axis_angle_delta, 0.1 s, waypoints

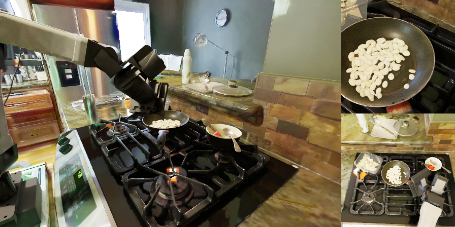R 425 -88 171, 69 46 -56, 57 -82 3, 58. Camera 173 -548 381, 53 77 -36, 82 -57 -1

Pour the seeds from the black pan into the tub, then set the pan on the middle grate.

position: 0.8 -0.6 -2.3; rotation: 0.16 -0.02 0.99 12.3; gripper: 5.9
